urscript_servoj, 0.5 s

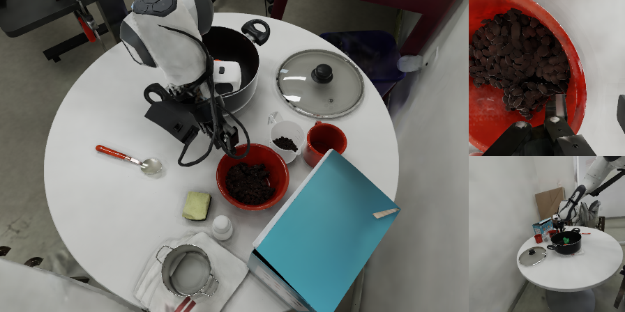R joints -20 72 18 -75 -24 163 -93, 787 -53 66, 36 7 -93, -92 -12 -37, 43. Camera 1065 -239 674, -36 28 -89, 61 79 0
servoj([-0.3578, 1.2497, 0.3202, -1.3050, -0.4212, 2.8488, -1.6239])
rq_move(129)

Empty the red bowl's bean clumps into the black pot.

servoj([-0.3280, 1.3459, 0.3168, -1.1588, -0.4269, 2.8059, -1.6557])
rq_move(127)
